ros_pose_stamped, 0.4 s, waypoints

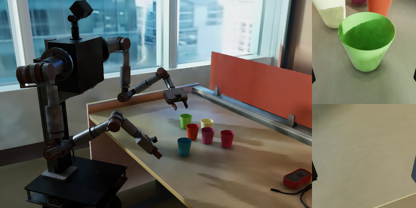R 541 -254 82, 58 34 -74, 57 -82 7, 72. L 503 317 120, 59 -64 -50, -74 -68 -1, 72. Camera 1032 -1614 868, -32 88 -34, 94 34 0
right_pose: {position: {x: 0.5408, y: -0.2538, z: 0.0822}, orientation: {x: -0.885, y: -0.295, z: -0.352, w: 0.076}}
right_gripper: {position: 0.0720}
left_pose: {position: {x: 0.5034, y: 0.3167, z: 0.1205}, orientation: {x: 0.793, y: -0.350, z: 0.458, w: 0.198}}
left_gripper: {position: 0.0718}

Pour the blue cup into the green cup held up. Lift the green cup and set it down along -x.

right_pose: {position: {x: 0.5658, y: -0.1523, z: 0.1053}, orientation: {x: -0.851, y: -0.237, z: -0.454, w: 0.117}}
left_pose: {position: {x: 0.5034, y: 0.3168, z: 0.1203}, orientation: {x: 0.793, y: -0.351, z: 0.458, w: 0.198}}
